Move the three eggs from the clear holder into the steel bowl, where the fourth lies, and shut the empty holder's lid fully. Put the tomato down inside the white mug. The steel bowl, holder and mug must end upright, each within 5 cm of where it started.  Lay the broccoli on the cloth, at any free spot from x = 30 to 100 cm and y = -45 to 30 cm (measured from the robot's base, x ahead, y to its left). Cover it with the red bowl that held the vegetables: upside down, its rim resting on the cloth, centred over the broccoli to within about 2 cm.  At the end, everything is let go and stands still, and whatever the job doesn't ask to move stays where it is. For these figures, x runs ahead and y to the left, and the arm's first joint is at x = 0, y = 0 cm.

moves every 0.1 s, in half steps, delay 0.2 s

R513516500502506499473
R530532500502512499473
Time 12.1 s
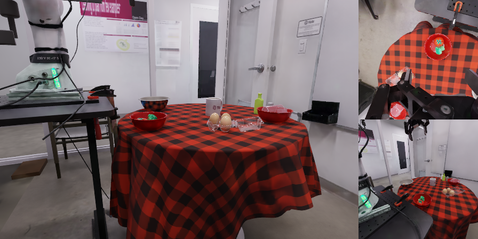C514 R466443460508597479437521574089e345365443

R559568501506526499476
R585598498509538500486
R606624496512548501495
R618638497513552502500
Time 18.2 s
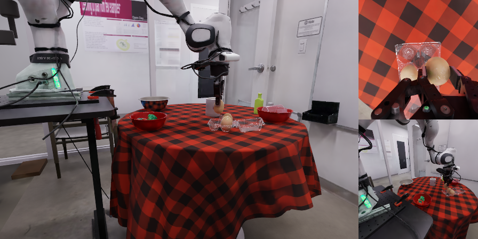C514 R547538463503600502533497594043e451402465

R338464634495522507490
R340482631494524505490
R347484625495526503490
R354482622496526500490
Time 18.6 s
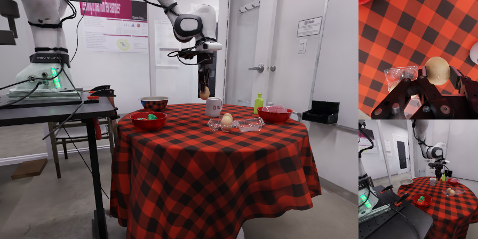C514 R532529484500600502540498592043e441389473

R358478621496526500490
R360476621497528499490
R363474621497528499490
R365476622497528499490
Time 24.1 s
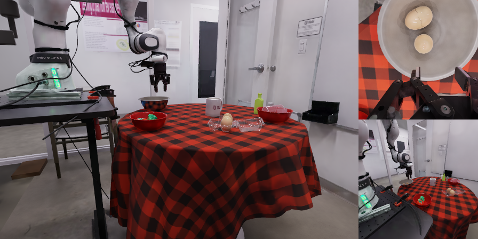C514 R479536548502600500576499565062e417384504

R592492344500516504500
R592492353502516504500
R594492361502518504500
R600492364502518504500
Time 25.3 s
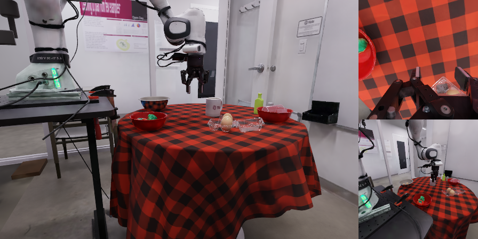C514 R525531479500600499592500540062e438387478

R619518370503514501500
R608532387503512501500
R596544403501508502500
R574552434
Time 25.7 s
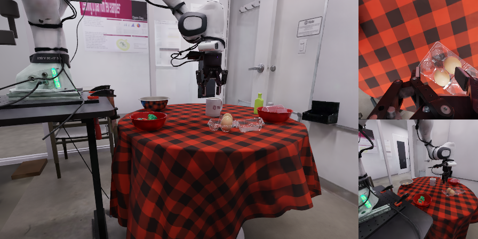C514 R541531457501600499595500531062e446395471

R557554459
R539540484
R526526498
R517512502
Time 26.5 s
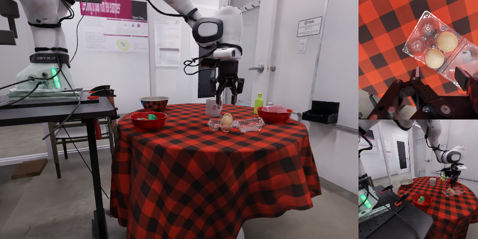C514 R552538446500600499596500528062e454408465

R500504496
R499504498
hold
hold
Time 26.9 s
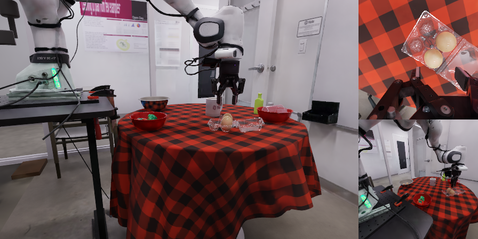C514 R553539446500600500596500528062e454409465

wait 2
R504520500500504500500
R508540498500508500500
R510566497500510500500
R512586496500510500500
R513582495499510498500
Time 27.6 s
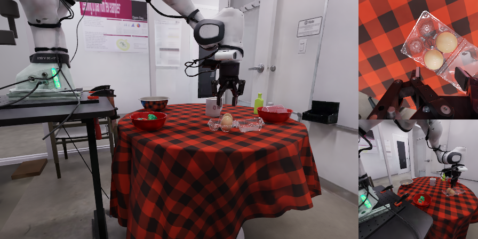C514 R553541446499600500596501528062e455411465

R514574497498508496500
R518552500500506496500
R518536500500506496500
R519518501500506496500
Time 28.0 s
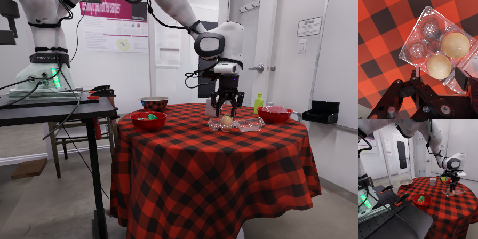C514 R552552445497600500597503526062e457419465

R516510501500506496500
R513504502500506496460
R510504502500506496460
R507504501500506496460
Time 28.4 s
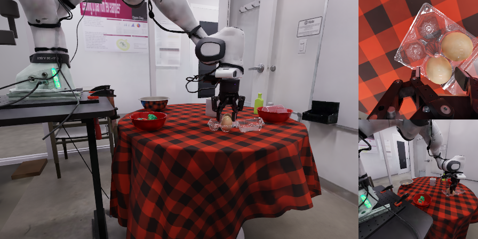C514 R553556445498600500597502526060e458422464

R507504501500506496460
R507504501500504496460
R504504500501504497460
R497492499499502498460
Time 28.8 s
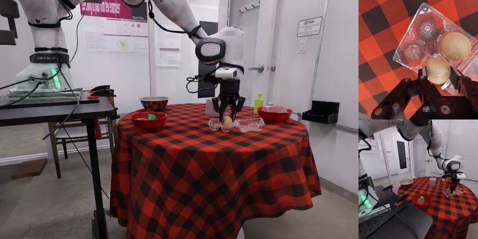C514 R554556445499600500597501524043e458423464

R493480499
R488454499
R485430501
R481390503
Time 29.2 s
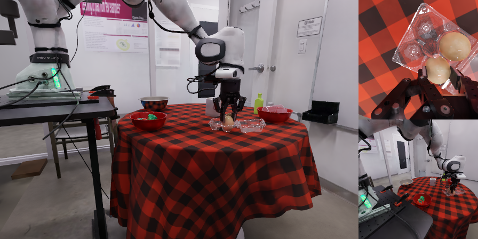C514 R555555445500600500597500523043e458422464

R476360506
R450344530498494505490
R425340555497490508490
R388380592498484510490
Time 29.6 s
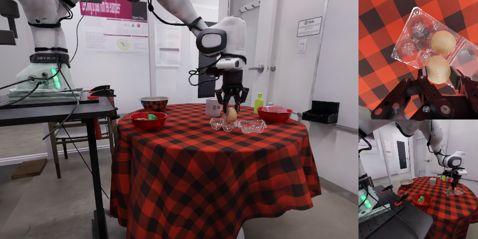C514 R558544446503600501597496523043e456415464

R362420620497480511490
R344458633496476509490
R340478635495474507490
R343486632496474505490
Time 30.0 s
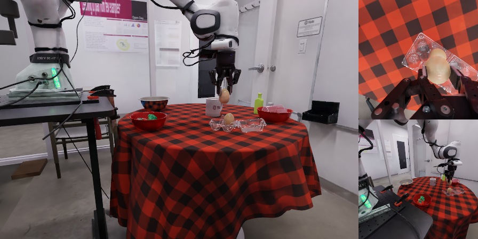C514 R550529460502600502595498530043e449400470

R347484627496474502490
R353480624498474501490
R356476622498474501490
R358474621498474501490
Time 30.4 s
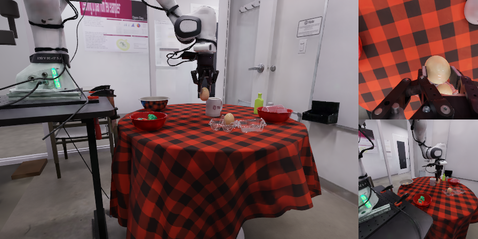C514 R532530483500600501591499542043e441390479

R360474621498474501490
R363476621498474501490
R364478620498474501490
R368480619497476499490
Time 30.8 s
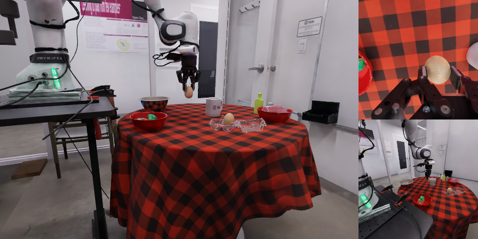C514 R515530505500600501584499554043e432384486

R371480617497476499490
R373482616497474499490
R375482615497474499490
R383482609497476499490
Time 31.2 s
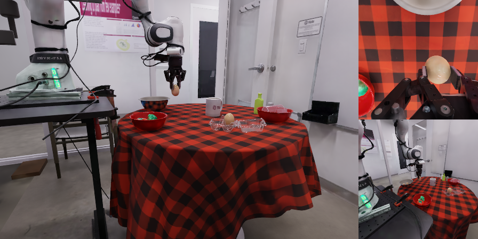C514 R497530527500600501577499564043e424381492

R389482603497476499490
R408482582497480499490
R423484565497484499490
R447484537497488499490
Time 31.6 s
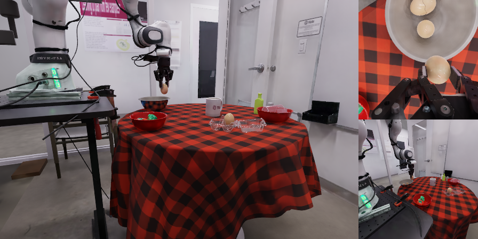C514 R481530547500600501568499573042e418380499

R465484519497492499490
R483484502497494499490
R492484493
R496484488
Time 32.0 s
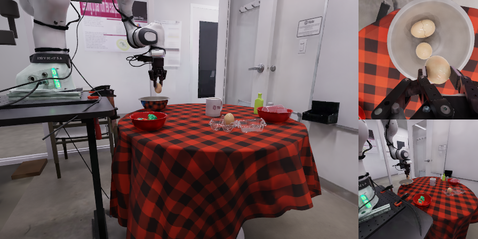C514 R473530556499600501564499577042e414380502

R496484488
R496484488
R495486487
R493488486
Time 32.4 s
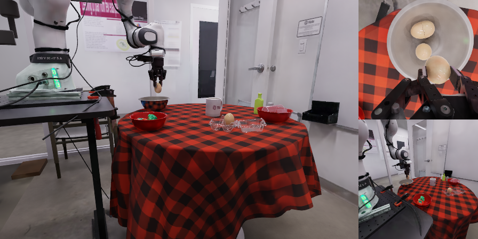C514 R473529556500600501563499578042e414380502

R491492487
R490496489
R493498495
R496500497
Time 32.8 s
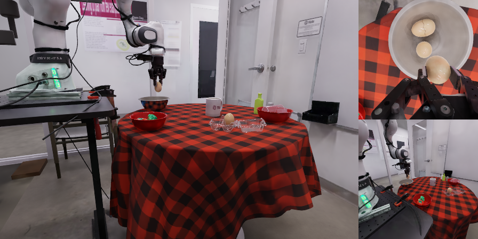C514 R473528555500600501563499578042e413378501

hold
hold
hold
hold
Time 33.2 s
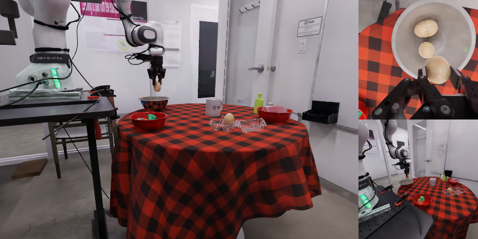C514 R472528555500600500563500578042e413378501

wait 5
R499518523
R496534545
R491564573
R491592595
R495616581
R504632563
R511620539
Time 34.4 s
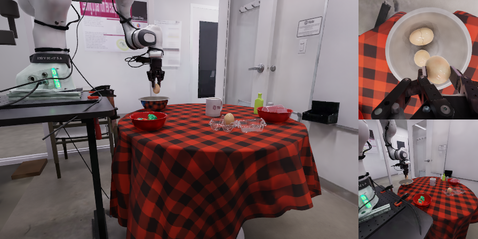C514 R469533562499600499562501578042e414383505

R514604527
R514576522
R512556523506504499490
R509536522506504499514
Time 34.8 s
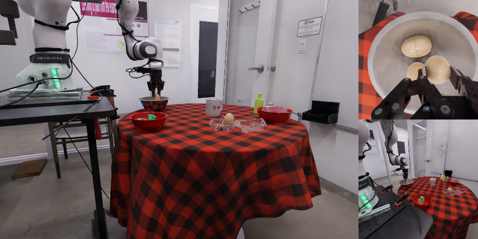C514 R469548565500600497562502579042e417393514

R507524521506504499514
R505518518506504499514
R504516516506504499507
R503490514504504500500
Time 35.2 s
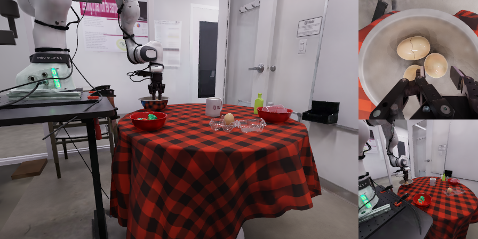C514 R469552566500600497562502579052e418397516

R504466512505502502500
R514418497504500500506
R522372477504498503506
R548378428502490504500
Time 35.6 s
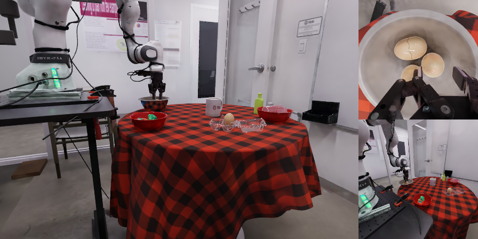C514 R470550568501600498562501578057e418396515

R569398382500480504500
R587440346500474504500
R596474330499472503500
R599492331499470503500
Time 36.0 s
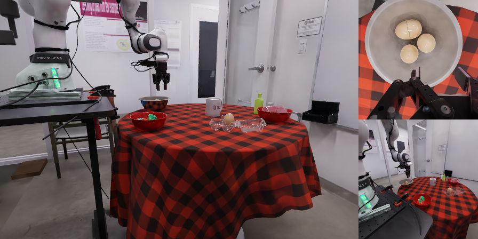C514 R480535561501600500560499580062e418387507

R597498341499468503500
R597496352501466502500
R598496359501466502500
R600494362501466502500
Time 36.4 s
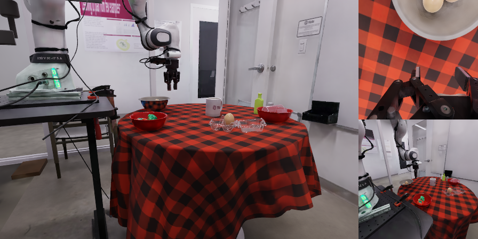C514 R497533535501600499550500587062e426384496

R605496364501466502500
R609498367502466504500
R611504367502466504500
R616510367502466504500
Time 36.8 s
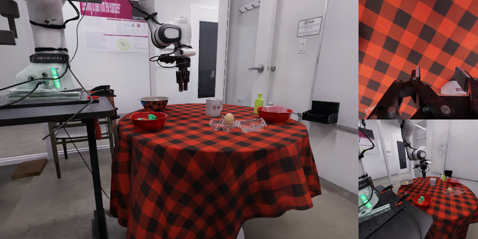C514 R513532512501600499537501593062e433385485

R618514366502466504500
R620516367501466502500
R623516368501466502500
R622518371501466502500
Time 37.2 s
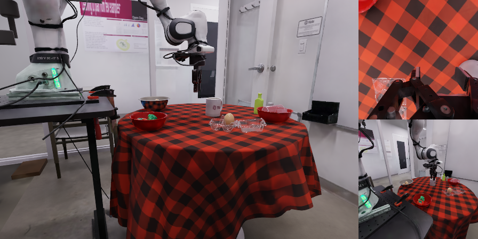C514 R529530490501600499524501597062e440388475

R623520373502468504500
R611536388502472504500
R599550405503478501500
R577558435503484501500
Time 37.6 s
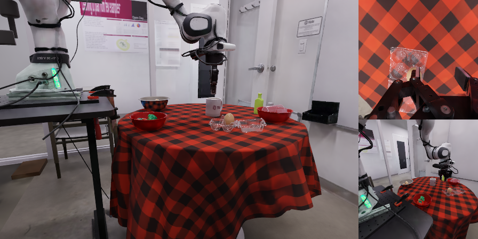C514 R545530469501600499511501599062e447396466

R556560460503488501500
R536546483501490502500
R525530496501492502500
R517516502501492502500
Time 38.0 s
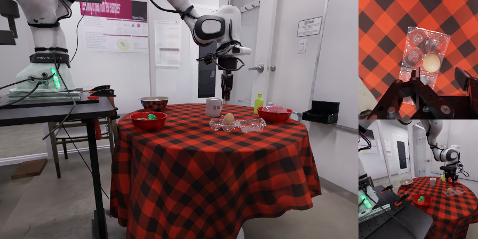C514 R554536457500600499506501600062e453406460

R511510503501494502500
R507508501501494502500
R504508500501494502500
R504510498
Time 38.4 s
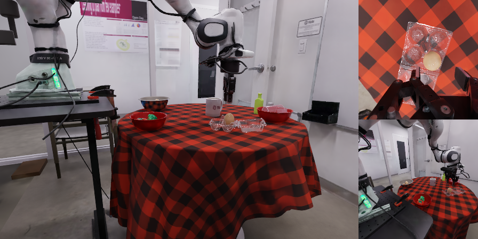C514 R556538457500600499505501600062e455409460

R504508498
R501506497
hold
hold
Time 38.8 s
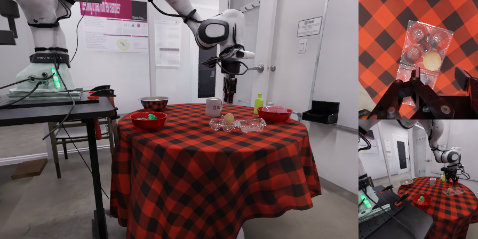C514 R557539457500600499503501600062e455410460

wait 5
R504518500
R513538500
R516566501
R518588500
